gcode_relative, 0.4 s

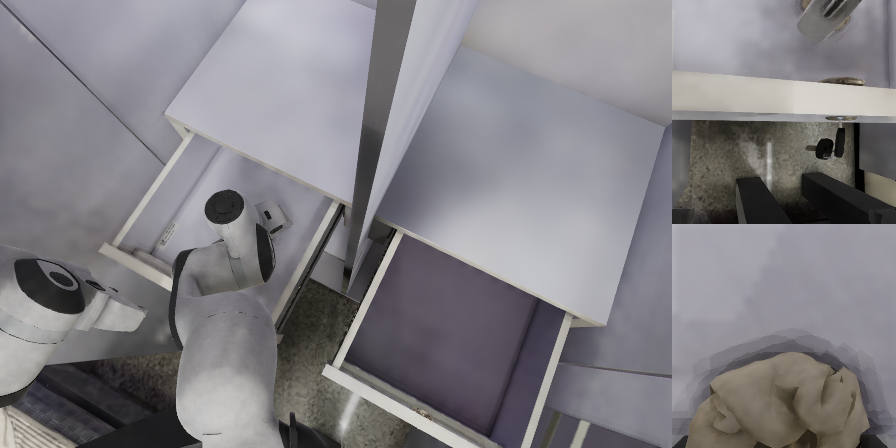R 563 215 -147, 0 0 -100, 85 -53 0, 59. L 331 334 18, 7 -30 -95, 0 -95 30, 77. Camera 460 -56 758, 25 13 -96, 46 -89 0

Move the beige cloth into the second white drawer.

T1 G91 G1 X-6.2 Y-3.7 Z57.9 A0.0 B0.0 C0.0 S17.5
T2 G91 G1 X0.0 Y0.0 Z0.0 A0.0 B0.0 C0.0 S77.3
